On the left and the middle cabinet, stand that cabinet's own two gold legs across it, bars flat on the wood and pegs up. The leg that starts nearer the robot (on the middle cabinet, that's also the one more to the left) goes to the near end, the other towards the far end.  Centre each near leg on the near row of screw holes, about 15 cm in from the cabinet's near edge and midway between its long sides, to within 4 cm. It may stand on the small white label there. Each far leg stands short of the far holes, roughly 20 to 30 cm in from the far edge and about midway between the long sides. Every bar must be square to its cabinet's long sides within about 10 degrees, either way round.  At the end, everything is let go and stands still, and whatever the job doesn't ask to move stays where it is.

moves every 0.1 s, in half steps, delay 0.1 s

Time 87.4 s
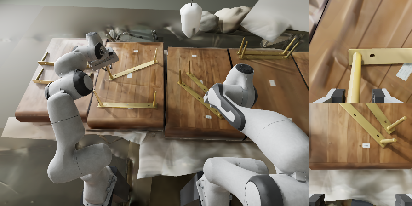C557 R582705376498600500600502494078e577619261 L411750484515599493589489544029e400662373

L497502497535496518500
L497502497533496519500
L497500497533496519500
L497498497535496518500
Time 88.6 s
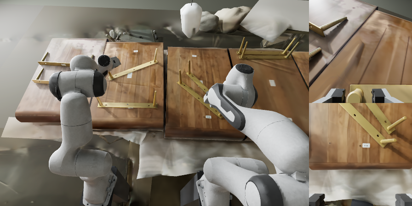C557 R582705376498600500600502494078e577619261 L410749485482581556590490543022e419646367

L499502498500500500485
L499502498500500500486
L499502498500500500486
L501488508499502503490
L503474518499504507490
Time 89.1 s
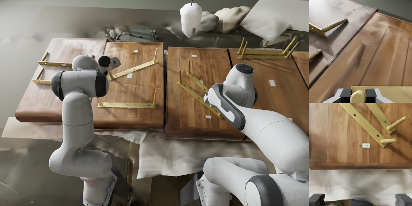C557 R582705376498600500600502494078e577619261 L410749485481581556590491543014e419647368

L498474548503512507490
L495482569510518504490
L493498563511516500490e479544528
L490502562511516500490
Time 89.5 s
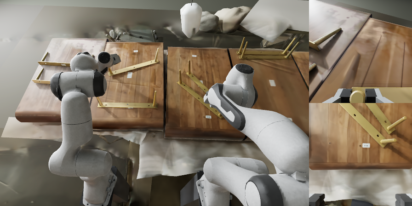C557 R582705376498600500600502494078e577619261 L408746494482578560593494535014e417651370

L494490567510518503490
L494486567510516503490
L487494565511516500490
L488494567512518502490
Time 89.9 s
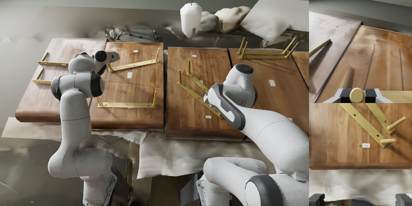C557 R582705376498600500600502494078e577619261 L406747506488574566597494524014e410662375

L489490565511518500490
L487494565511516500490
L488490563511516500490
L488488561511514500490
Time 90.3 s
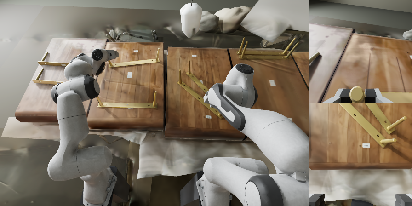C557 R582705376498600500600502494078e577619261 L404747520497569573599494509014e402677379

L490490539506508500490
L491488532504508500490
L492488529504508500490
L488492530506506498490
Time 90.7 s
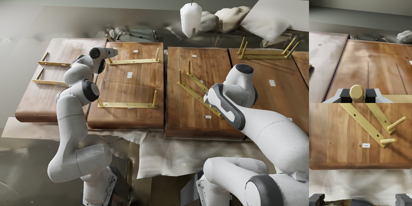C557 R582705376498600500600502494078e577619261 L402747526501567574600494504014e400688380

L490496523506504498490
L493488520506504500490
L495486515
L493494509504502499490
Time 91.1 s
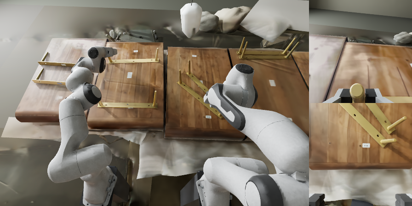C557 R582705376498600500600502494078e577619261 L401748530504565576600493500014e401698381

L494500507500502496490
L493502505
L493504503
L494504500
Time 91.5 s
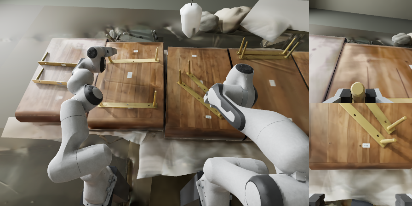C557 R582705376498600500600502494078e577619261 L401749531507564576600491499014e402701381

L493504499
L493504499
L493504499
L493504499
L493504499
L493504499
L493504499
R512510514500510500500 L493504499500500500520
R526518526501518502500 L493504499500500500520
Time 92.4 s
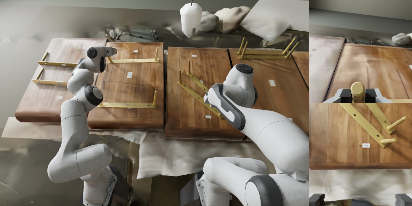C557 R582705376498600500600502493078e577619262 L401749531507564576600491499014e402701381

R540530542501524502492 L493490481500500500520
R543532549501528502492 L496470469
R530522538501522502500 L497470467
R527522535501520502496 L498468458496500500500
